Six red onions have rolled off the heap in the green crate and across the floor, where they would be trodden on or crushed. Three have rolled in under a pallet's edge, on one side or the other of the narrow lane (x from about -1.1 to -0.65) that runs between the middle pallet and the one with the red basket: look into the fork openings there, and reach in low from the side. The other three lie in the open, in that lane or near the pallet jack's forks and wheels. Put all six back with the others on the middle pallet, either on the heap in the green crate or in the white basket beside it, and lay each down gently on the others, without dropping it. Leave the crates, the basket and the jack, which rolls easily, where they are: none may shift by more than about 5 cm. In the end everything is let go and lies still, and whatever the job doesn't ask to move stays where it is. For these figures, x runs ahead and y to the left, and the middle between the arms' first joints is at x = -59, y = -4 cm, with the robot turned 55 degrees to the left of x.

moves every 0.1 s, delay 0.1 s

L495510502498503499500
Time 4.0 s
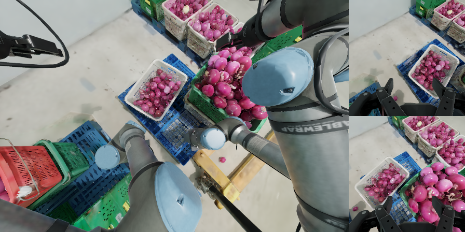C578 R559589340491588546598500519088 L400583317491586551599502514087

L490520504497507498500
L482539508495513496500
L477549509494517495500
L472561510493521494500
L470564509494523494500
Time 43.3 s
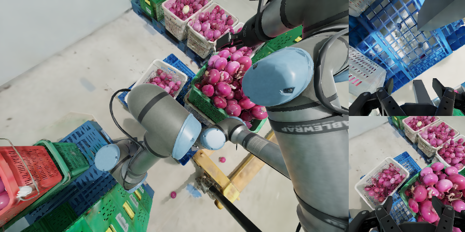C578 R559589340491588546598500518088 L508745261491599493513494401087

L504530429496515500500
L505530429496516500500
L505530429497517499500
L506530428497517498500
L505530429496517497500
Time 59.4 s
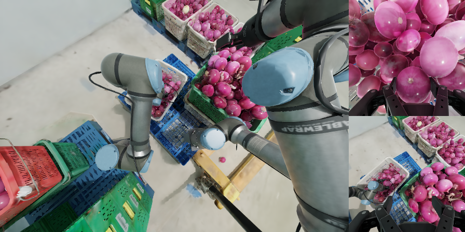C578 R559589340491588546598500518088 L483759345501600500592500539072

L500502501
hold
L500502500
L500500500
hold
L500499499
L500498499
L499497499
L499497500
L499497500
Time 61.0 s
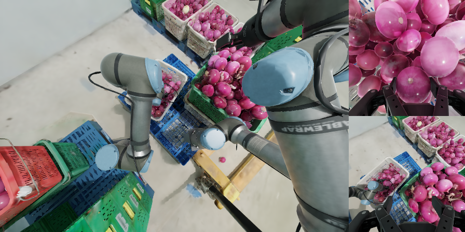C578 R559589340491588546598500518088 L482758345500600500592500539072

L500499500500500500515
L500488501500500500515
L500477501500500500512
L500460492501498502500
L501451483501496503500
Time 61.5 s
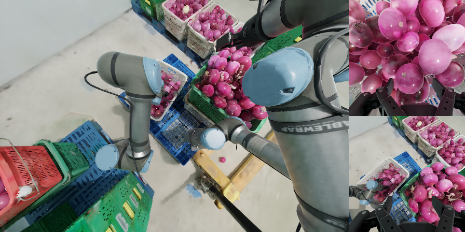C578 R559589340491588546598500518088 L482751345500600500592500540087

L502448462503492507500
L503451449504489510500
L504462434506486513500
L504468432506486513500
L505481427506487513500
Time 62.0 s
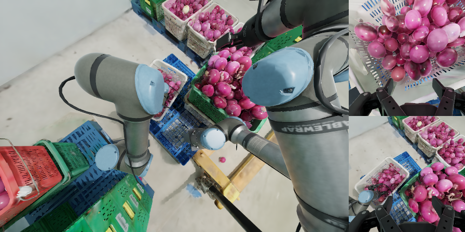C578 R559589340491588546598500518088 L483732325486599505584509553087

L505486426505488513500
L504496424506489512500
L503499423506489512500
L500507423506490511500
L499511424505490511500
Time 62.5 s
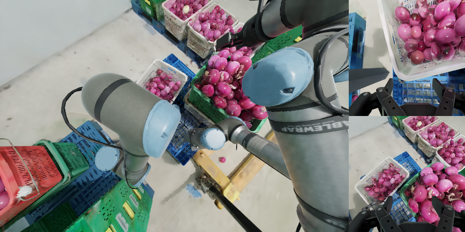C578 R559589340491588546598500518088 L485728287464593510569518570087

L495518425505491510500
L493520426505491511500
L489525427505491510500
L488527428505491510500
L485530429505491510500
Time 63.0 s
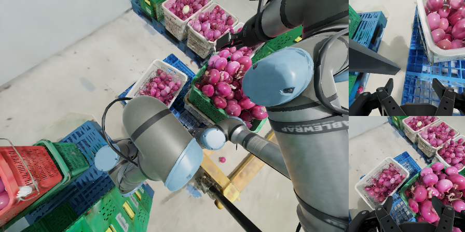C578 R559589340491588546598500518088 L481737254449585511554522581087

L484531430505492510500
L482533431505492509500
L481534432505492509500
L480535434505491509500
L479536435505491509500
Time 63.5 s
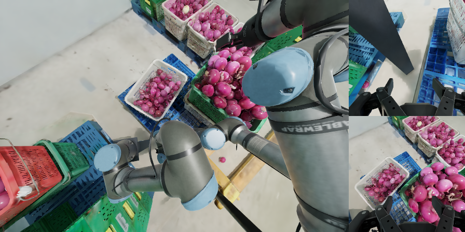C578 R559589340491588546598500518088 L474750226437577511541522588087

L477538436505491508500
L476539436505491508500
L475540438506490508500
L474541439505489509500
L473543441505488509500
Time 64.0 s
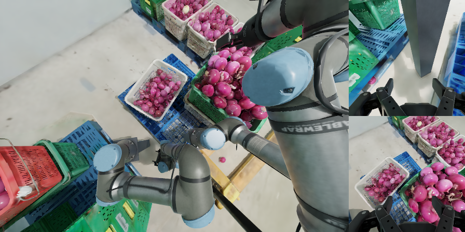C578 R559589340491588546598500518088 L464768197427568506525518595087

L473545442504487510500
L472547445504485510500
L471549447503484511500
L470551450503482511500
L470553451502482512500
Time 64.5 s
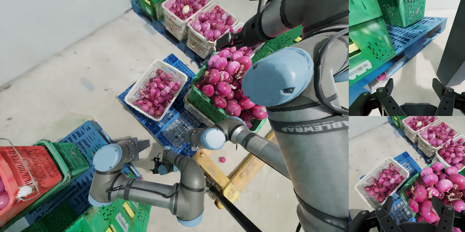C578 R559589340491588546598500518088 L451791170417554490497514599087

L470554453502480512500
L469555454501480512500
L469555455501479512500
L469556456501479512500
L470554459501478512500
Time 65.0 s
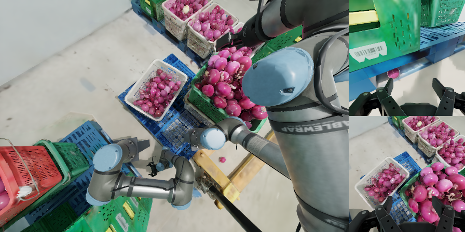C578 R559589340491588546598500518088 L438816148416539463464509593087

L471552462501479512500
L476544469500482510500
L479537474500485509500
L485525483500490506500
L488518488500493505500
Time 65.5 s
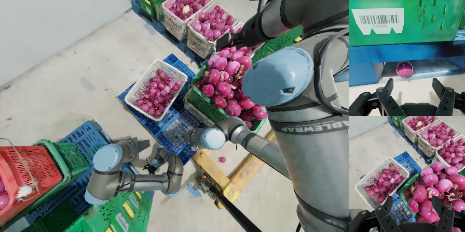C578 R559589340491588546598500518088 L429835135424528441439501579087

L493508495500497502500
L495503499
L497500501
L498500501
hold
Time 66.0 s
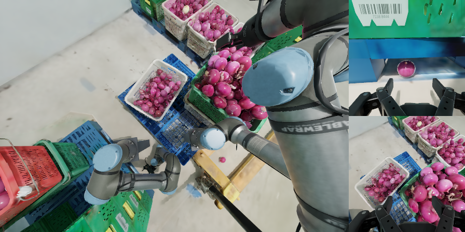C578 R559589340491588546598500518088 L427837133425526439437500578087

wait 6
L495502492501500499500
L490504484502500498500
L483507472503500497500
L480508467504500496500
L476510468503500497500
L474511474
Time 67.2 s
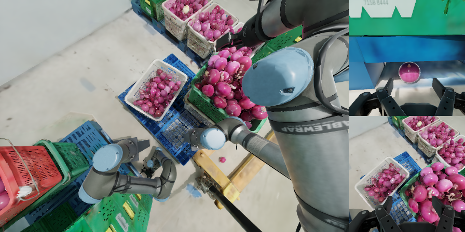C578 R559589340491588546598500518088 L420840122426533441437499578087

L475511479
L476510480
L483507485
L487505490
L495502496
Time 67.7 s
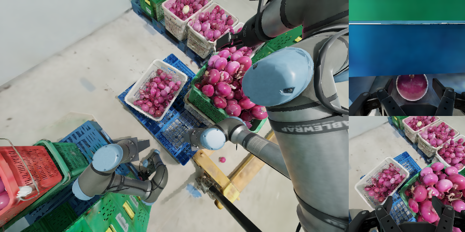C578 R559589340491588546598500518088 L411844115427533441437499578087

L498501498
hold
hold
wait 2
L500500500499500500460
L500500500499500500460
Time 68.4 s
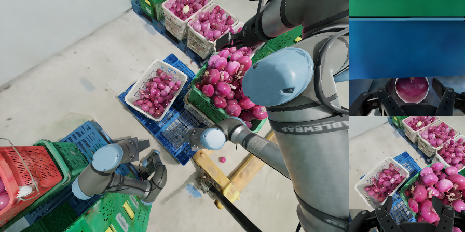C578 R559589340491588546598500518088 L410844114426533441437500578087

L500500500500500500460
L500500500500500500460
L507496506500500500460
L513491511500501500460
L523486518500500500460
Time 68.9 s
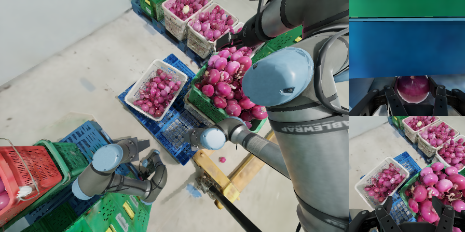C578 R559589340491588546598500518088 L411843116426532441437499578069

L527486520
L528486522499500499490
L526487521499502498490
L525483524498506496490
L526480528497508494490
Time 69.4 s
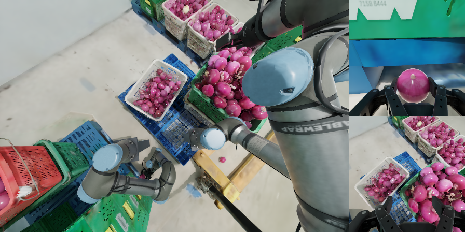C578 R559589340491588546598500518088 L422838125426533442439501579069

L528468536494515491490
L530459541491519489490
L529450545488524487490
L526448546487525487490
L523446547486526487490
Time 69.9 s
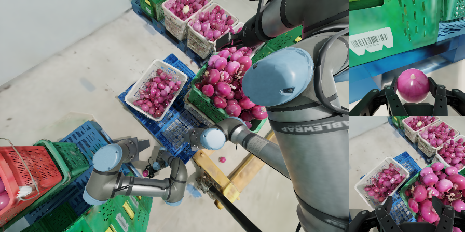C578 R559589340491588546598500518088 L434821142418539459464519591069

L522446547486527488490
L520445547485527489490
L520446547485527489490
L519446548485526489490
L519447549485526489490
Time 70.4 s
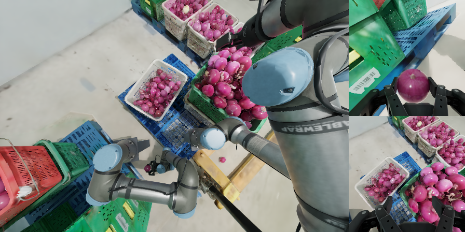C578 R559589340491588546598500518088 L444794166414549488513545588069

L518448551485526490490
L518449552484525491490
L517451554484523492490
L517453556483521493490
L516456558483520494490
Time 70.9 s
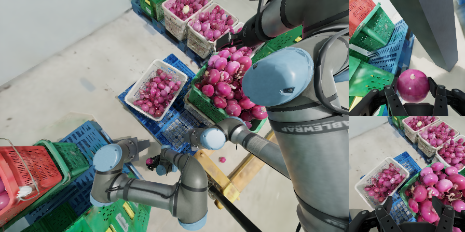C578 R559589340491588546598500518088 L452771190420560506550560562069

L515458559483519494490
L514459560484518494490
L514460561484518494490
L513461562484518494490
L512462563484518494490
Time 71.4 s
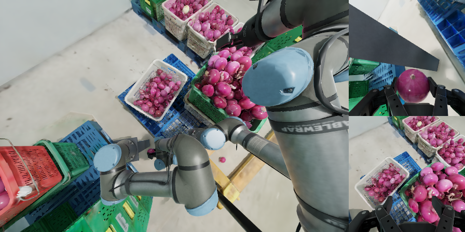C578 R559589340491588546598500518088 L459753218429569512569567527069

L510463564484517494490
L510464564485517494490
L508466565485518494490
L507467566486518494490
L505469567486519494490
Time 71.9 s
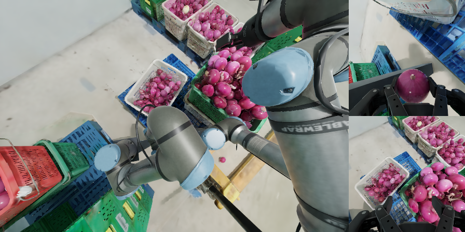C578 R559589340491588546598500518088 L463738244438577512577563494069

L504470568486519493490
L502475570486520492490
L500478571486520491490
L498485572487521491490
L497489573487522490490
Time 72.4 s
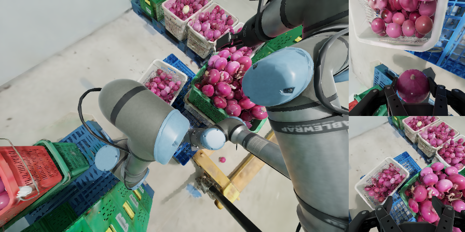C578 R559589340491588546598500518088 L464726279453587511575547454069

L495497574487523489490
L493501574487524487490
L489510573488525486490
L486516571488526485490
L483526566490527484490
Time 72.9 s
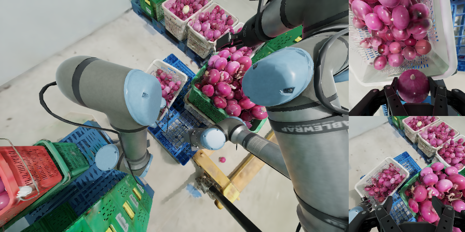C578 R559589340491588546598500518088 L461728312474596506557520420069

L482531563491528483490
L481540554493526484490
L482543548494523485490
L489544527496514490490
L494541514498508495490
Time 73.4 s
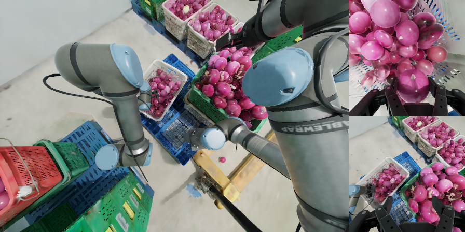C578 R559589340491588546598500518088 L454743334497600501528501404069

L500536501
L500533501501500500490
L500525499
L500520500
L500510501
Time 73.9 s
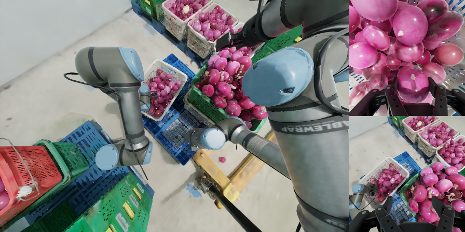C578 R559589340491588546598500518088 L453758336500600500525500403069

L500504501
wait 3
L500501500
hold
L499502500
L499503500
L499504500
L500503501
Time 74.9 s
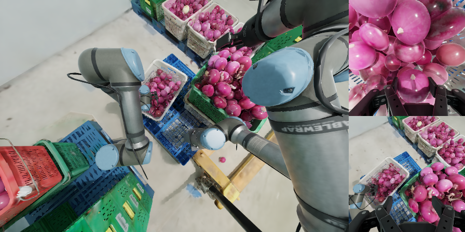C578 R559589340491588546598500518088 L453760336500600500525500403069

L500503501
L500503501
L500504500
L500503500
L500503500
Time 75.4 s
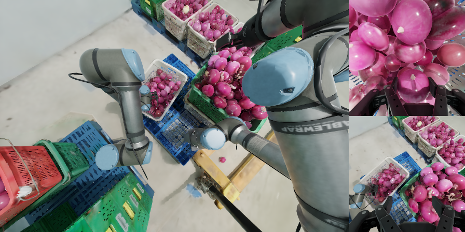C578 R559589340491588546598500518088 L453761336500600500525500403069

L499503500
L499503500
L500503500
L500503500
L500504501
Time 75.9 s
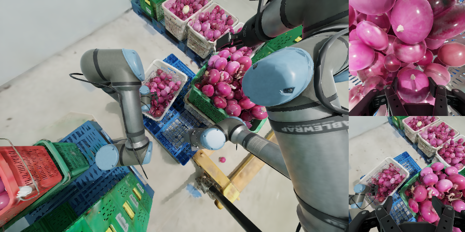C578 R559589340491588546598500518088 L452762336500600500525500403069

L500503500
L500503500
L500503500
L500504500
L500503500
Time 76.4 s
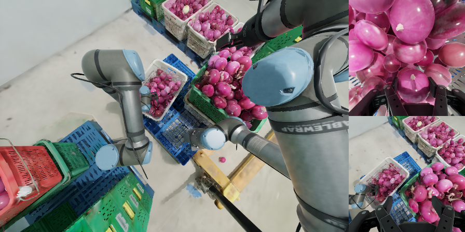C578 R559589340491588546598500518088 L452764336500600500525500403069

L500503500
L500503500
L500504500
L500503500
L500503500
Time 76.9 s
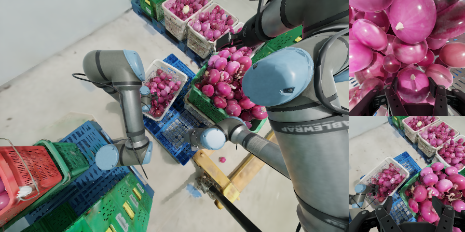C578 R559589340491588546598500518088 L452765336500600500525500403069

L500502500
L500502500
L500502500
L500503500
L500503500
L501502500
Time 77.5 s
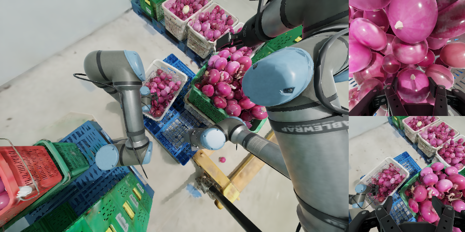C578 R559589340491588546598500518088 L452766336500600500525500403069

L501502500
L500502500
L500502500
L500502500
L500502500
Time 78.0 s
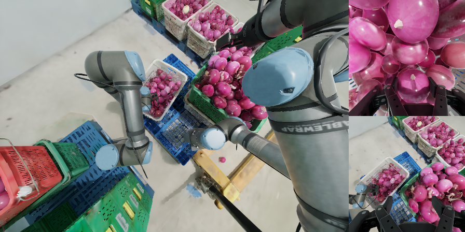C578 R559589340491588546598500518088 L452766336500600500525500403069

L501502500
L500500500
L500500500
L500498499
hold
hold
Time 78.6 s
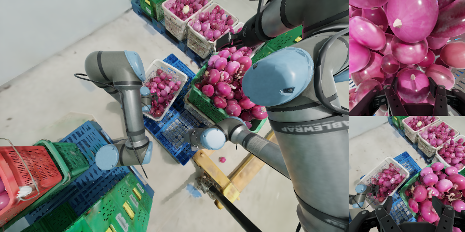C578 R559589340491588546598500518088 L452766336500600500525500403069

L500498500
L500498500
hold
hold
hold
L500500500500500500519
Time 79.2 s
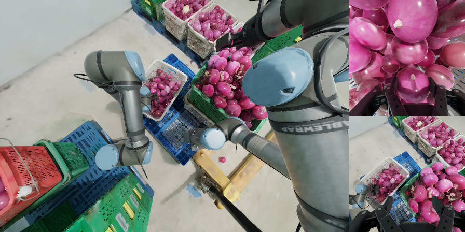C578 R559589340491588546598500518088 L452766336500600500525500403069

L500499500500500500519
L500490500500500500519
L500481500500500500515
L501472500
L502470500
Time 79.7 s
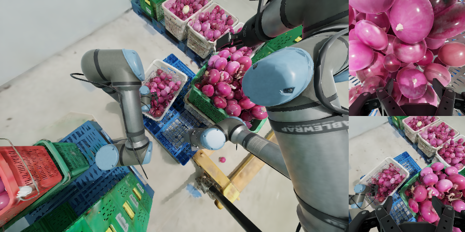C578 R559589340491588546598500518088 L452760336500600500525500403087

L495465500500497500500
L489461500500494500500
L470457500501484499500
L457455500502477498500
L442458498503471497500
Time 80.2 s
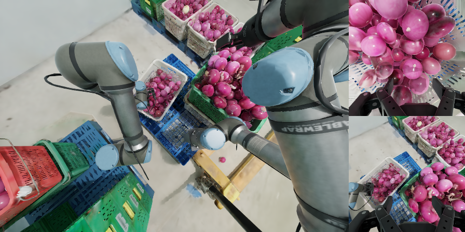C578 R559589340491588546598500518088 L443742336501600501540501408087

L439462497503470498500
L435469494503469498500
L434472493502469499500
L432477490503469498500
L432478489503470499500
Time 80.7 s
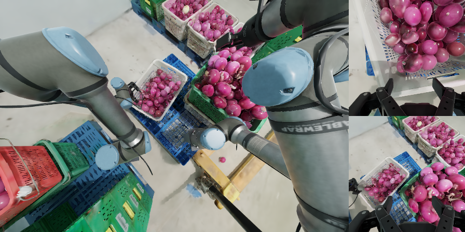C578 R559589340491588546598500518088 L414728334502600507578503438087

L431481487504470499500
L431481487504470499500
L431484486504470499500
L431484485504471499500
L431485484504472499500
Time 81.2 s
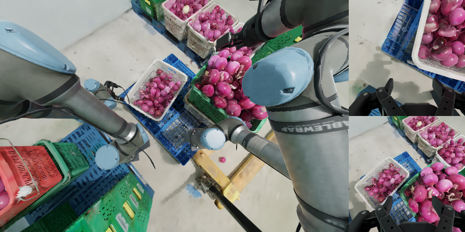C578 R559589340491588546598500518088 L383720328499599513598504480087

L430484484505472499500
L430485483505471500500
L430485483505471500500
L435486483505473500500
L439486484506476499500
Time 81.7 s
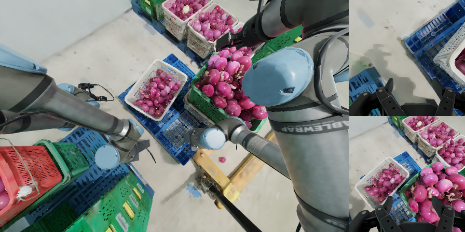C578 R559589340491588546598500518088 L351713321492598519597503525087

L450489486505480500500
L458491488504483500500
L473494492502489500500
L480496494502492500500
L491499497501496500500
